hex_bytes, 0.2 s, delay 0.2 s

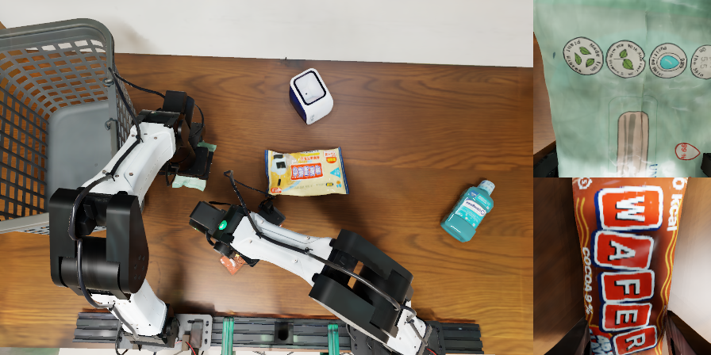R -26 805 130, 10 99 10, 73 -1 -68, 42. L -171 743 293, 1 100 6, 99 0 -13, 68. Camera 819, 1 94 35, 100 -1 0

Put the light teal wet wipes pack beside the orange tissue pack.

80080080080080080099482E80F6A380984F73055B
